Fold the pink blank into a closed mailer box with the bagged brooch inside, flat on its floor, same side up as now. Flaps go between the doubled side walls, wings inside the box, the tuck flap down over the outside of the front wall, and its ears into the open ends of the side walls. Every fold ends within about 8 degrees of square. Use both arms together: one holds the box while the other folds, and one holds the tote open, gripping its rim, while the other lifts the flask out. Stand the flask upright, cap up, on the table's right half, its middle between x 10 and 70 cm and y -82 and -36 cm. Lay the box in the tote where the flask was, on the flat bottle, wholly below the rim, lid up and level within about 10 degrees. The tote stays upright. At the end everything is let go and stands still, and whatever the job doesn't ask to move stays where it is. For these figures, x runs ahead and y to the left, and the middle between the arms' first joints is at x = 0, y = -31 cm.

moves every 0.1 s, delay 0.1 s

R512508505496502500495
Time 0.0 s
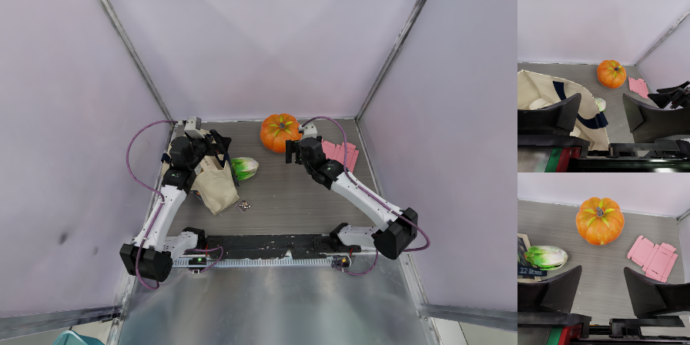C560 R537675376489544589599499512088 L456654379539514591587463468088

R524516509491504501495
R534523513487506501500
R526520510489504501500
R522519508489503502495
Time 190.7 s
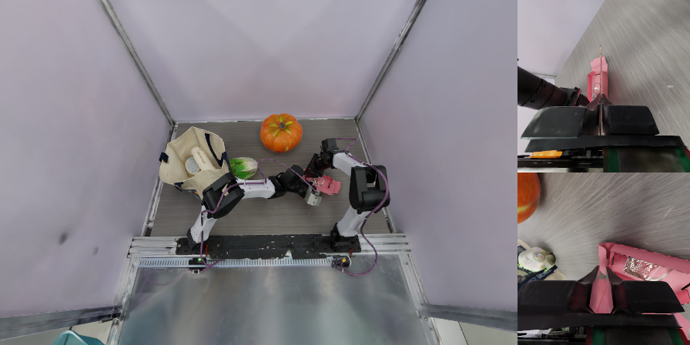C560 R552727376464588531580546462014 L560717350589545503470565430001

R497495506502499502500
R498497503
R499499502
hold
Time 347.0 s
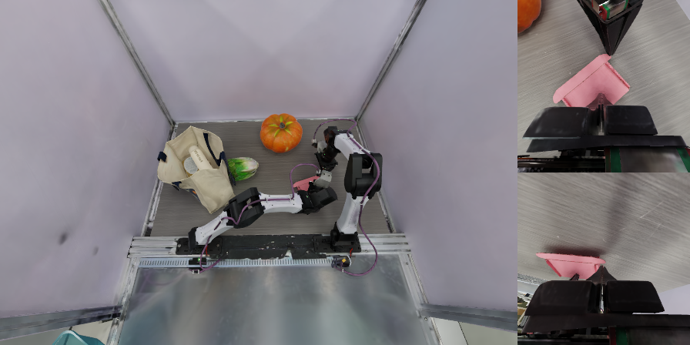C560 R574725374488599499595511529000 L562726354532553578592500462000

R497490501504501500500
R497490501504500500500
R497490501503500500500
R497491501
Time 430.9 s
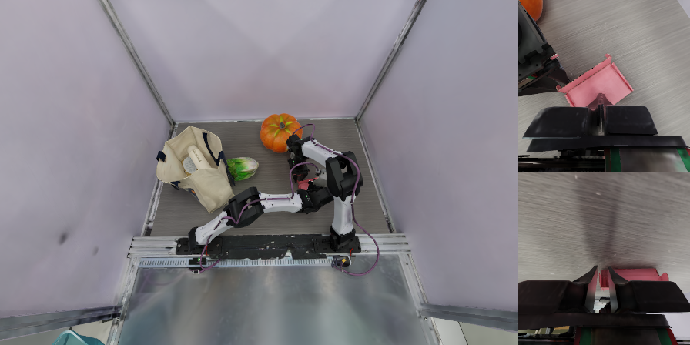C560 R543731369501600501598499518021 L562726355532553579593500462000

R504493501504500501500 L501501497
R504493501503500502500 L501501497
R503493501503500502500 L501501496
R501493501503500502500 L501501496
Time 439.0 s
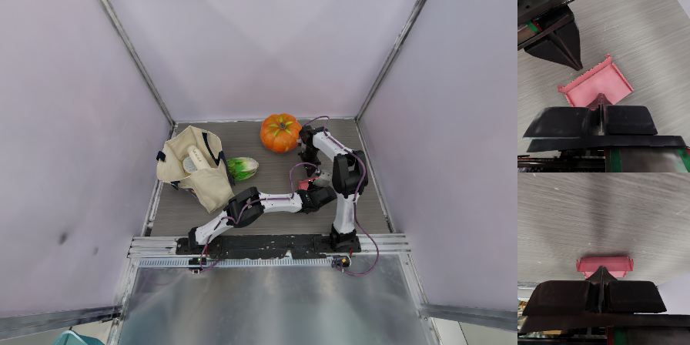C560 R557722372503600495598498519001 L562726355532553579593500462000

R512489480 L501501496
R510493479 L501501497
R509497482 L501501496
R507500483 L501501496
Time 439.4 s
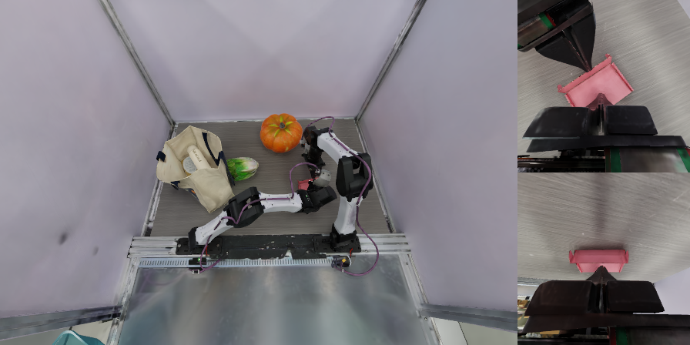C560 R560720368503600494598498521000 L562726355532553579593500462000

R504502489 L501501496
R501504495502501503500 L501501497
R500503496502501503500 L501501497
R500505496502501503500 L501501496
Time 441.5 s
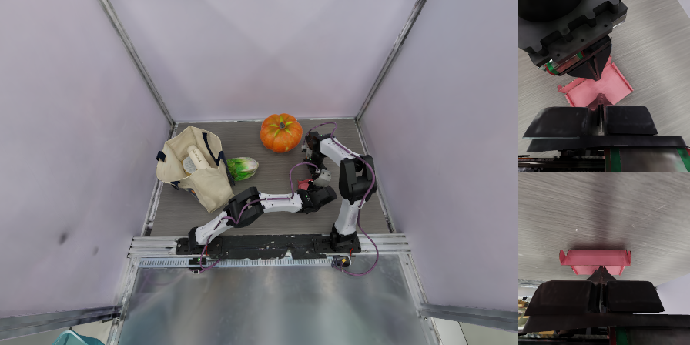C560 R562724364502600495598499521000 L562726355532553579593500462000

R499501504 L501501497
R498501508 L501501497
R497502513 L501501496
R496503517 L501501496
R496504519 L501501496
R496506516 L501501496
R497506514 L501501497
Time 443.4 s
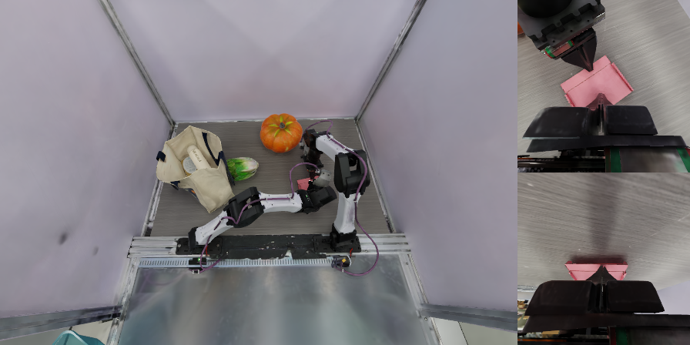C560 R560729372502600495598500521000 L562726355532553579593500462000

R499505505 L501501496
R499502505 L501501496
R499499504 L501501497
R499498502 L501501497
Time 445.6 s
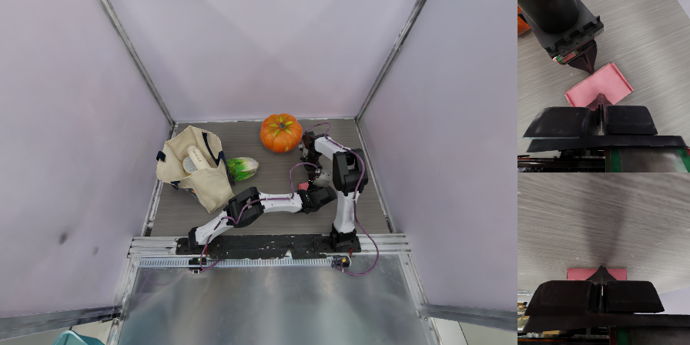C560 R560733372502600494598500521000 L562726355532553579593500462000

R502498493 L501501496
R501496497 L501501496
R500495499 L501502497
R500497499 L501501497
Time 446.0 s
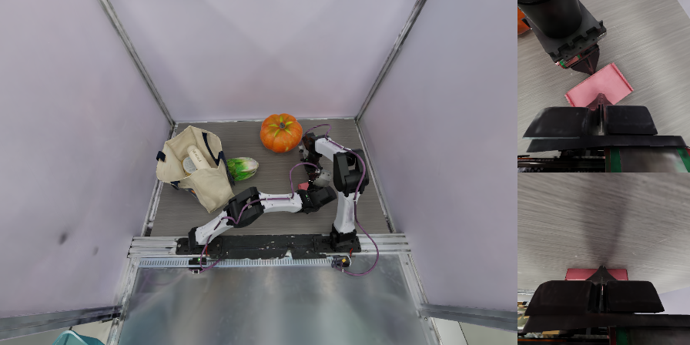C560 R560733371502600494598500521000 L562726355532553579593500462000

L501501496
L501502496
L501501496
L501501497
L501501497
L501502496
R500501498 L501501496
R501501498 L501501496
R501501497 L501501497
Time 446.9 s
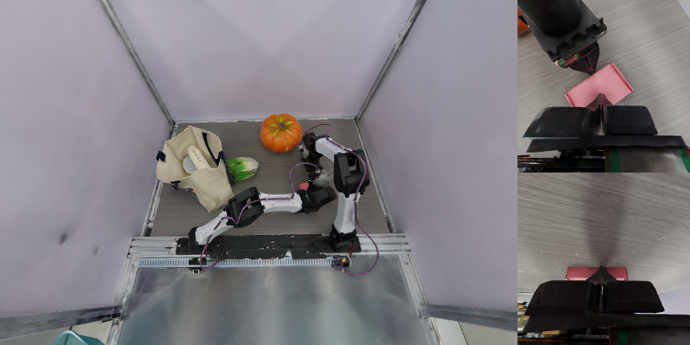C560 R560733370502600495598500521000 L562726355532553579593500462000

R501501497 L501501497
R500501497 L501501496
L501501496
R500499498 L501501496
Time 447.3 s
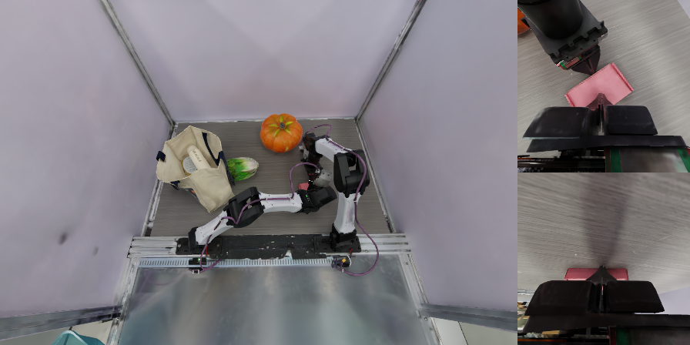C560 R560733370502600494598500521000 L562726355532553579593500462000

R501499498 L501501497
R501499498 L501501496
R500499498 L501501496
R500499498 L501502496
R500499498 L501501497
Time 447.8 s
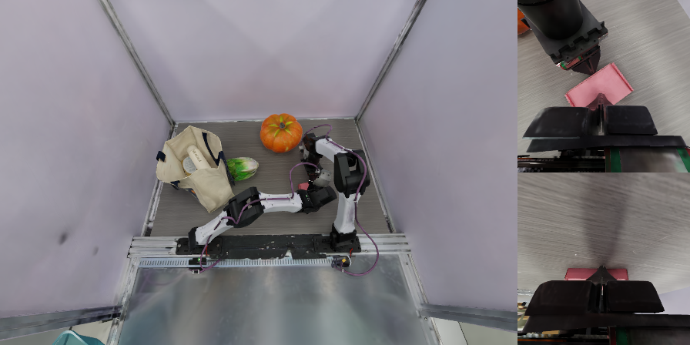C560 R560733370502600495598500521000 L562726355532553579593500462000

R501499498 L501502497
R501499498 L501502496
R500499498 L501501496
R500499498 L501501496
L501502496
L501502496
L501502496
L501501496
L501502497
L501501497
R499498505 L501502496
R499498505 L501502496
R499498505 L501502496
R499499504 L501501497
R499500504 L501501497
R499501504 L501501496
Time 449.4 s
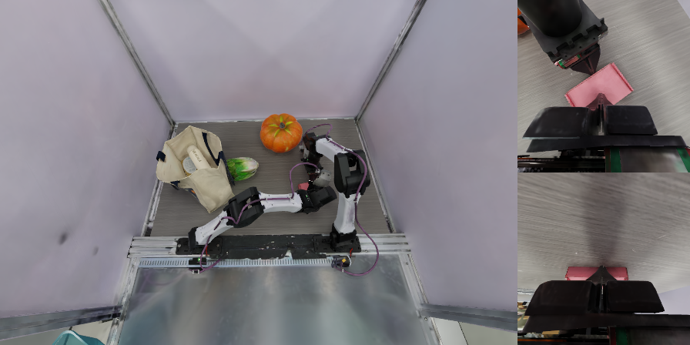C560 R560732370502600494598500521000 L562726355532553579593500462000

R499503504 L501502496
R499505504 L501501497
R499505504 L501502496
R499504504 L501502496
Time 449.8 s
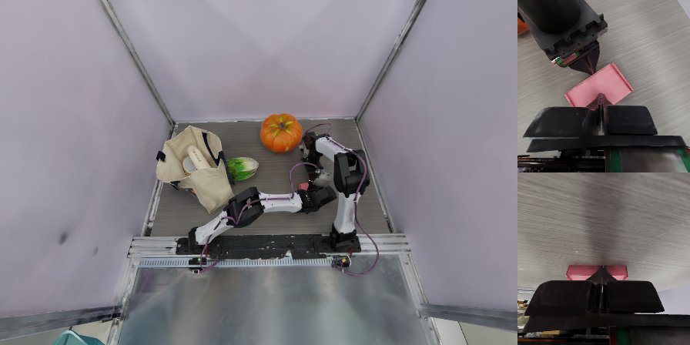C560 R560732370502600493598500521000 L562726355532553579593500462000

R499503504 L501502496
R499502504 L501501496
R500501504 L501501496
R500501504 L501501497
R499501504 L501501497
R499501504 L501502496
R499500503 L501501496
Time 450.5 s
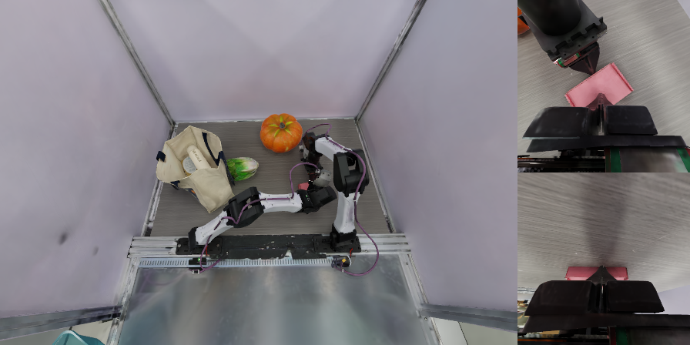C560 R560733370502600493598500521000 L562726355532553579593500462000

R500500503 L501501497
L501501497
L501501496
L501501496
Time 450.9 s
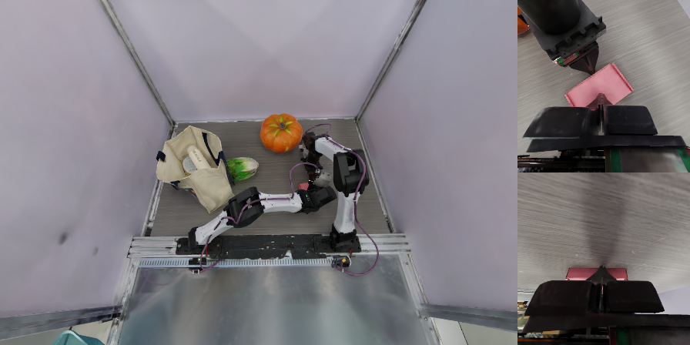C560 R560733371502600494598500521000 L562726355532553579593500462000

L501501496
R500497502 L501501496
R499494503 L501501496
R499478503 L501501496
R499464501 L501502497
R501451498 L501501497
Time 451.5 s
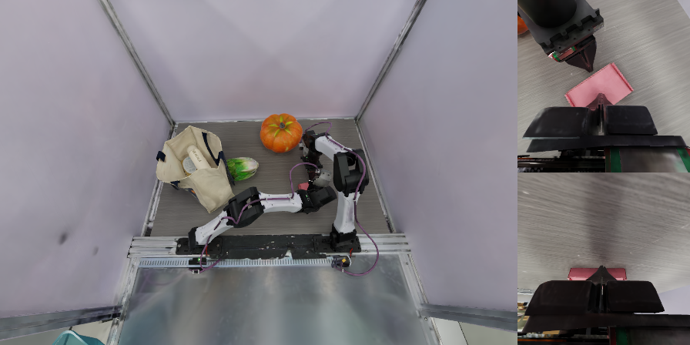C560 R560730373501600496598500521000 L562726355532553579593500462000

R502444494 L501502496
R503456489 L501501496
R503470486 L501501496
R503482485497500500500 L501501497
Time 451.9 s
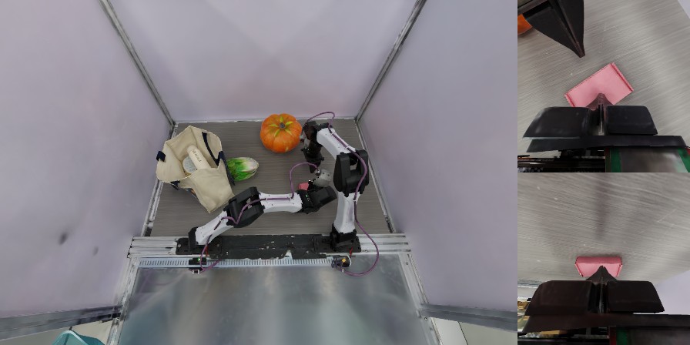C560 R559719376501600496598500521000 L562726355532553579593500462000

R502486488 L501501497
R502487492 L501501497
R501488494 L501501497
R501492497 L501502496
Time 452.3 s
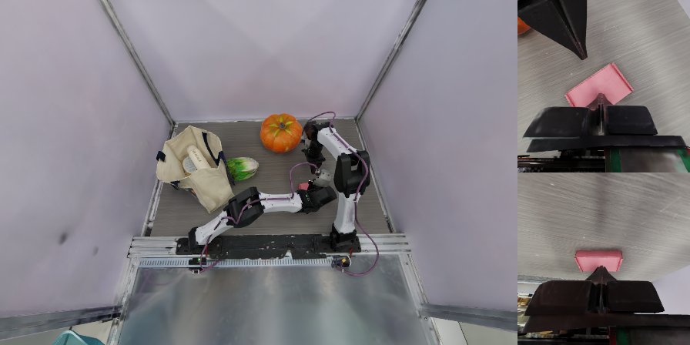C560 R560717373502600494598499521000 L562726355532553579593500462000

R500497498 L501501496
L501502497
R500503500 L501501496
R500503501 L501502496
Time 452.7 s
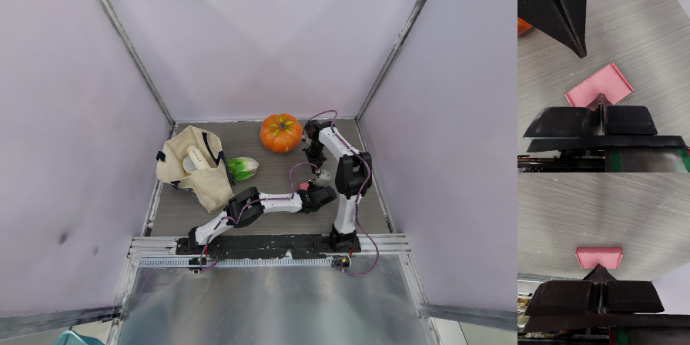C560 R560714372501600495598500521000 L562726355532553579593500462000

R500503501 L501501496
R500503501 L501502497
R500503501 L501502496
R500503501 L501502496
R500503501 L501501496
R500503501 L501501496
R500503501 L501502497
R500503501 L501502496
R500503501 L501501496
R500503501 L501501496
R501502500 L501501496
R501502500 L501501497
R501502500 L501501496
R500502499 L501501496
R500502499 L501501496
L501502497
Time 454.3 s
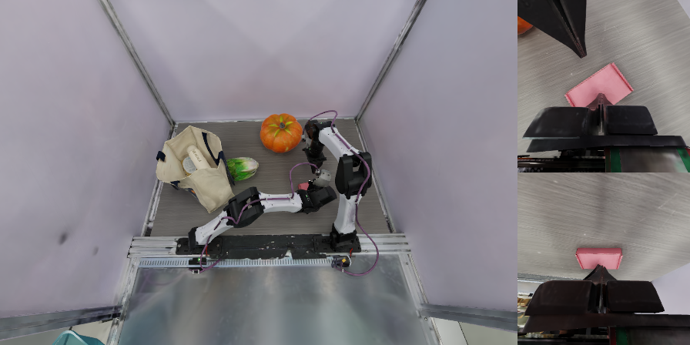C560 R560715373501600495598500521000 L562726355532553579593500462000

L501501497
L501502496
L500497497
L500493497
L492483497
L483473499
L475463500
L474453503
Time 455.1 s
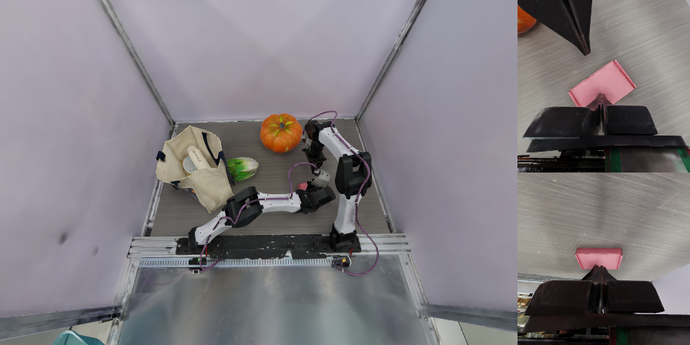C560 R560715372501600495598500521000 L558726353530556577592503461000

L487454507501499495500
L501454509503499490500
L514454510505499486500
L518453509506499484500
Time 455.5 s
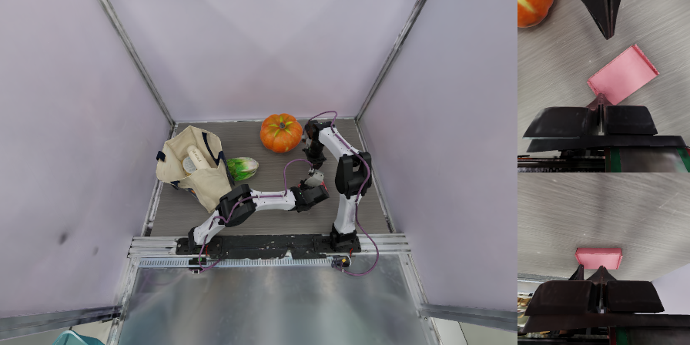C560 R560715372501600495598500521000 L548726352524562574591512460000

L519453509506498484500
L519453509506498484500
L519455509506498484500
L518460509506498485500
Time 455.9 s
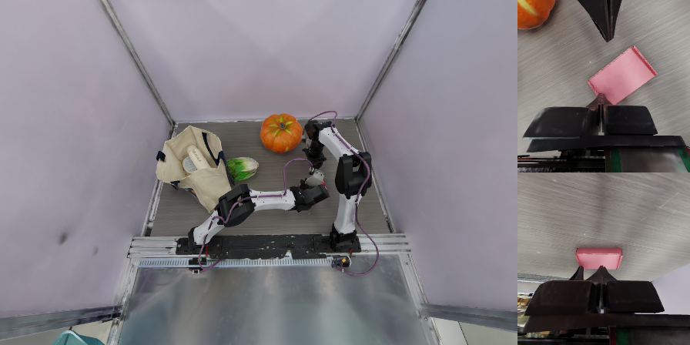C560 R560715372501600495598500521000 L548724353526562575591511460000

L517468508505498487500
L514480507504498490500
L510491506503498494500
L505497504502499497500
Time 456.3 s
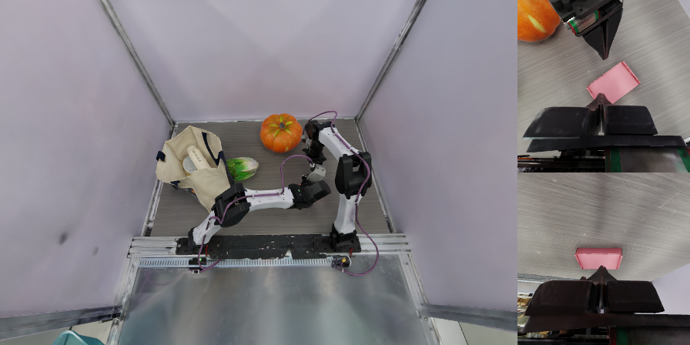C560 R560715372501600495598500521000 L552715354531556577592503460000

L502501502
L500503501
L499505500
L499505500
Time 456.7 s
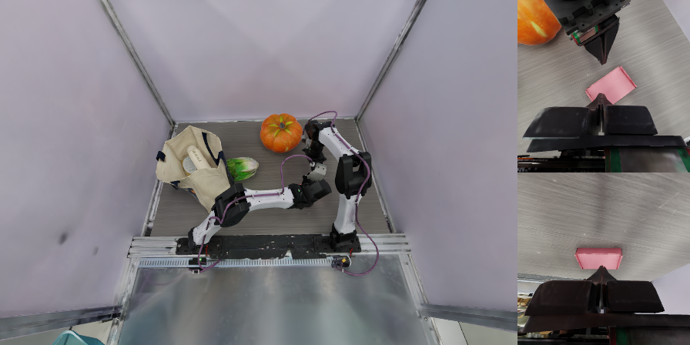C560 R560715372501600495598500521000 L553713355533554578592500461000

L499505500
L498505500
L499505500
L499505499
L499505499
L499505499
L499505499
L499505499
L499505499
L488494499
L478484500
L477483499
L470471500499497500514
L468461501498496498508
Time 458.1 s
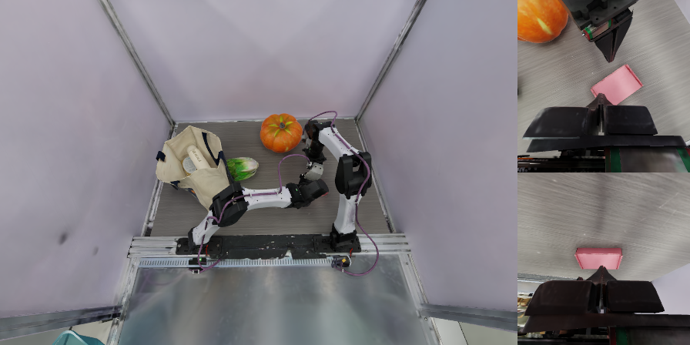C560 R560715372501600495598500521000 L549713356530555578593502463000

L461459501498494499507
L465470500497494500500
L463473500497493500500
L460477499497493501500
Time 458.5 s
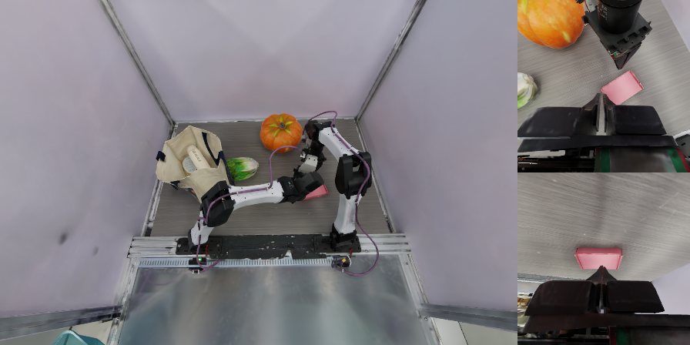C560 R560715372501600495598500521000 L542702357528554579594499467007

L454474499496492502500
L460475500497493501500
R491480499502498502514 L452467501497490500511
R482461497503496504506 L443464502496488500511
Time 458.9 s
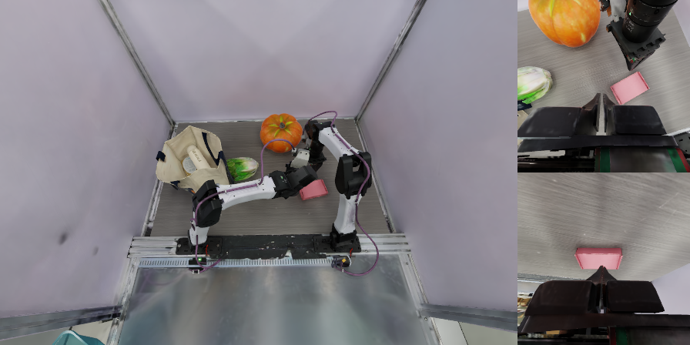C560 R560715372501600494598500521000 L532695359523557579596499473008

R465446495507493509506 L431459503496486501514
R450436494510490513500 L424453505496484500507
R446442490510489514505 L430458503496485500511
R450448488510490514505 L438466500496487500507
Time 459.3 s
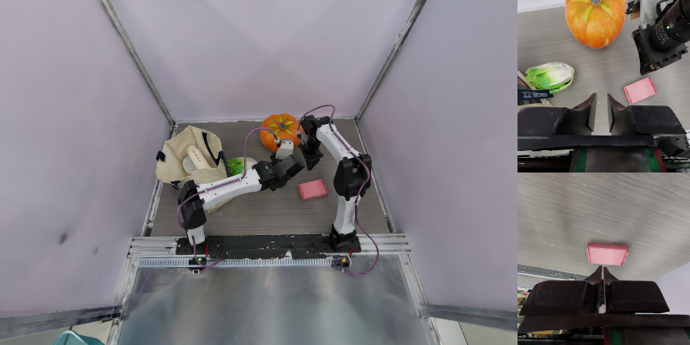C560 R551705372495600499596505528004 L515684362513559579599498486024

R456456490509492513500 L446472499496489500505
R469465492507495510500 L459481497497492501500
R467466494508495511500 L460479497497492500508
R463465494509494512500 L459478497497492499507
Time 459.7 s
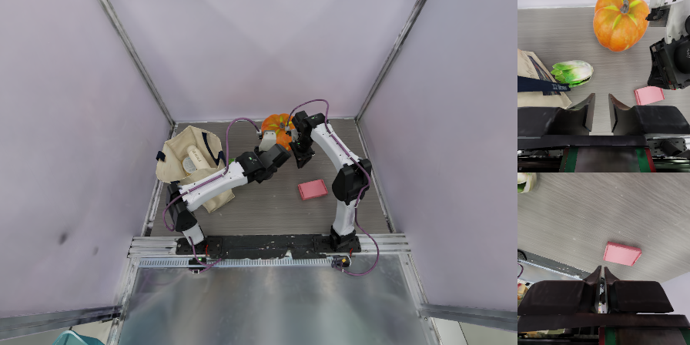C560 R539696370486599504592512538007 L501677364504562579600498497030

R457462494510493514500 L453475498497491499505
R462464496510494513500 L460477498498492498500
R461464496510494513508 L461477496497493498508
R460465496511494514508 L461480495497493498508
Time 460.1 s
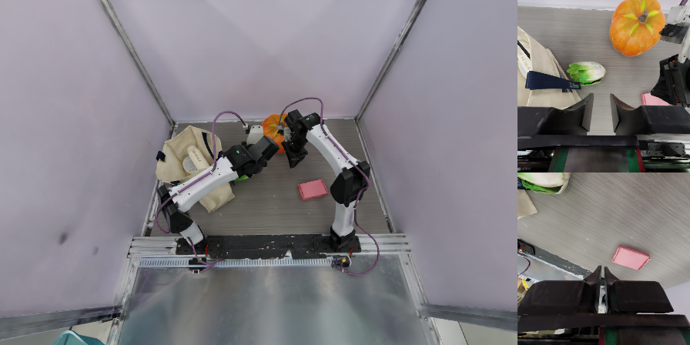C560 R529692367478597506588517545008 L489671366496563578600499506037

R454463497513493515506 L455481497496492498505
R460466498512494514500 L462484495496493498500
R459464500512494515500 L462483495496494497507
R458462501513494516500 L462485494496494497508
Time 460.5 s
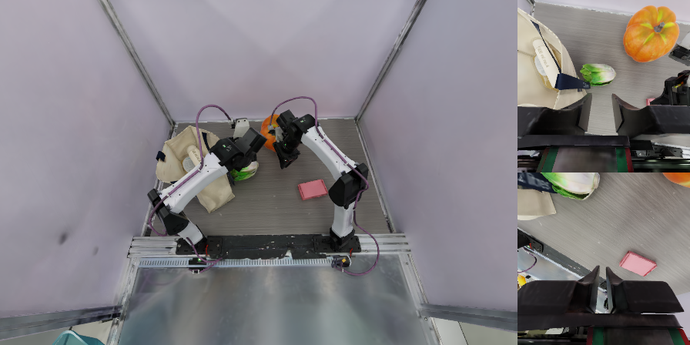C560 R519688365470595509583521552014 L477667367489564576599499515044

R452460500514493518500 L455486495495492498506
R458465499512493516500 L463487494496494498500
R457464499512493516508 L464487494497495498507
R456461500513493517508 L463490494496495499507
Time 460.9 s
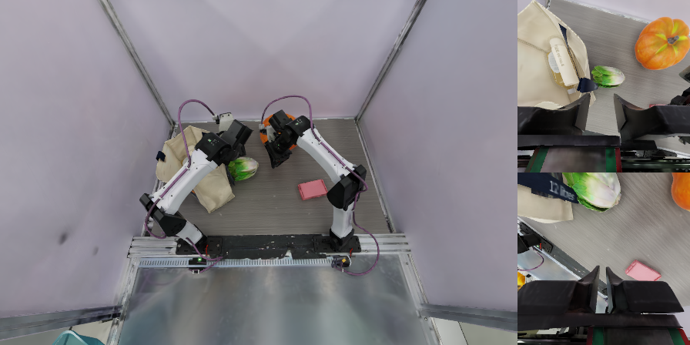C560 R509684363462592512577524559015 L465663369483566573597497526051

R451459500514492518506 L455490495495494499506
R457464500512493517500 L464491495496496499500
R456465500511493517500 L465492494496497499508
R455466501511493517500 L465493493496497499508
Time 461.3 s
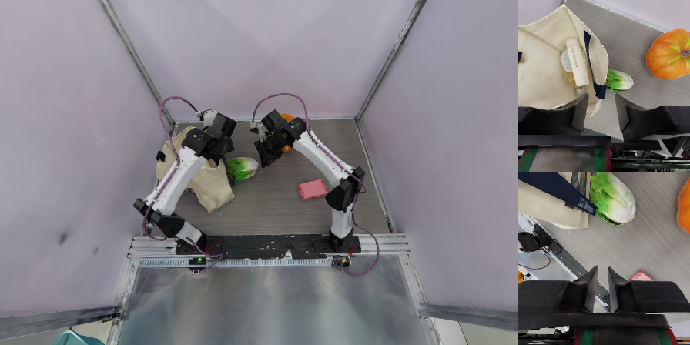C560 R499679362452586515569527567021 L453661371476568569594497535058

R449463500512492518500 L458493495496495499506
R455467500510492516500 L466493495497496499500
R454471501510492516508 L468494494497497499508
R453473501509492516508 L467495495497497498508
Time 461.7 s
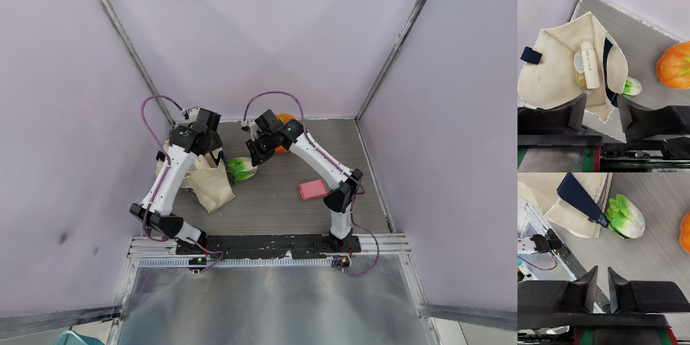C560 R489673360442579518561528574022 L440660372470570564590499544066

R448471500511491517505 L460497496496495498505
R453471500510492516500 L468496496497497498500
R453471499510492516500 L471497496498498498507
R452470500511491517500 L470499497497498498507
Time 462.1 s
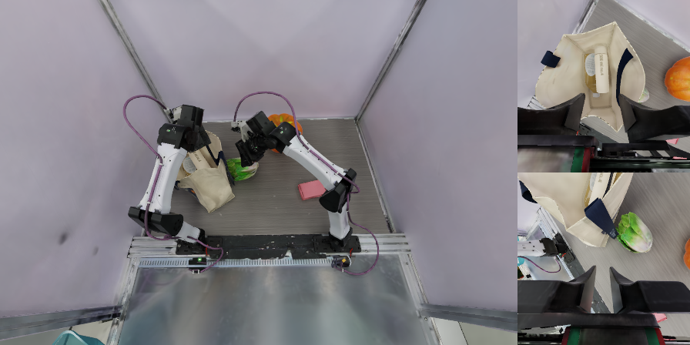C560 R478671359434574517553529579029 L427660373464572559585499552073

R447469499512490518500 L463501499497496498506
R454471499510491516500 L472500500498498499500
R452472498511491517508 L489499501
R451473498512490518508 L503499502500504499500
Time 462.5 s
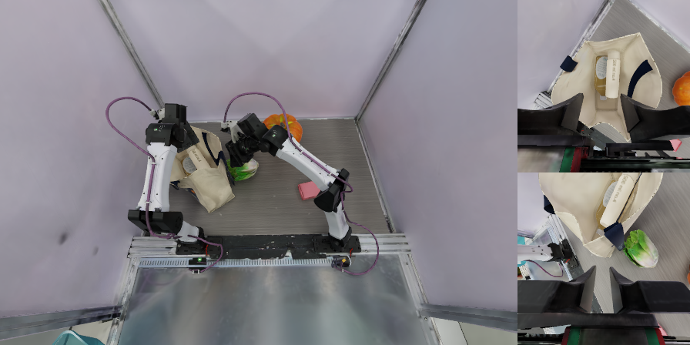C560 R467668357427567516545529584030 L415661372460574553580501560079

R449473498513489519506 L506499503501504498500
R456475497511490517500 L506499503501504498500
R460478498510491516500 L506498503501504498500
R465477500510492515500 L506498503501504498500
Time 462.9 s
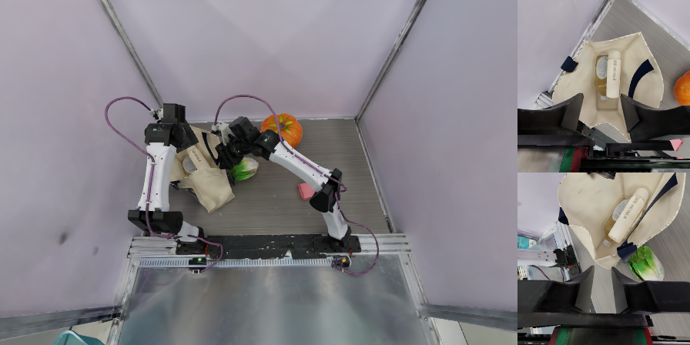C560 R457668356421559514536528589036 L415661372461575553581501559079

R466477500511493515500 L505498503501503499500
R469480498510493513500 L503498502
R471481498509493512500 L502498502
R475484498508494511500 L501499501
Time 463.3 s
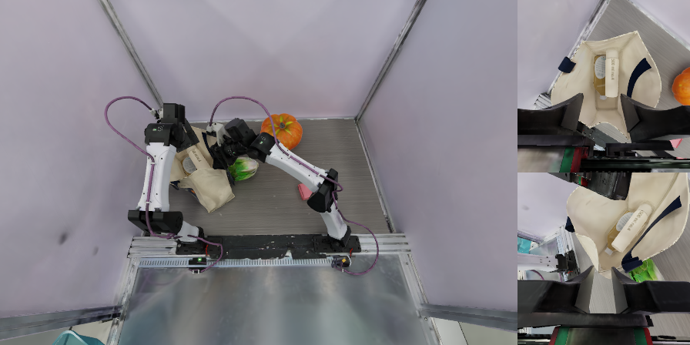C560 R451667356416553513531526591036 L416661373463575554582500557079

R477485499507494510500
R478483499507495510500
R479484498507494510500
R479484497507495510500
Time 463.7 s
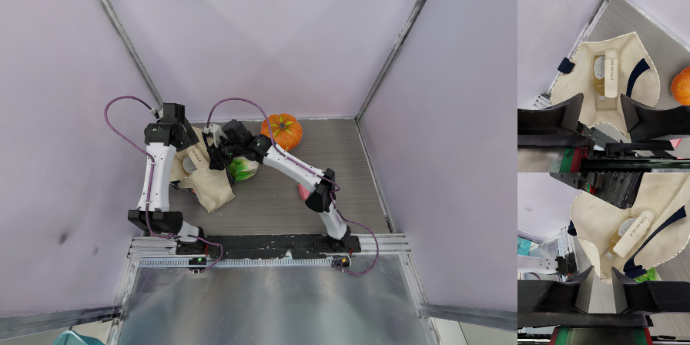C560 R447668356414550512528525593036 L416661373463575555583500556079

R482482497507495509500
R485482498506496508500
R488485498505496507500
R489485499505497507500
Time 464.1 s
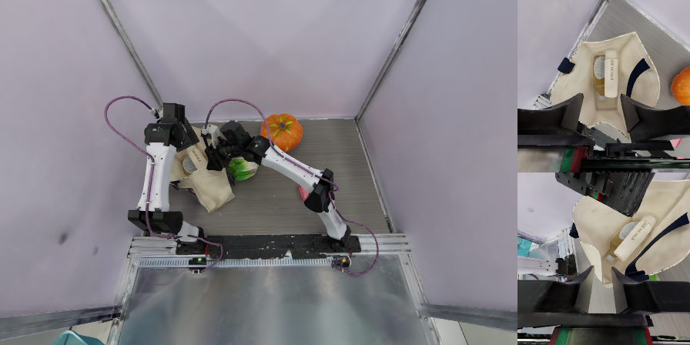C560 R445668355413548511526524594036 L416661373463575555583500556079

R489483499505497507500
R490483499505497507500
R491485498505497506500
R493487499504498505500
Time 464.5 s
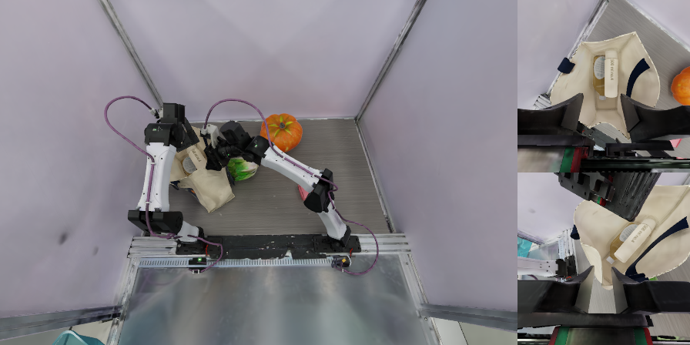C560 R444667355412546511524523594036 L416661373463575555583500556079

R496490500502499503500
R498493500
R500496501
hold
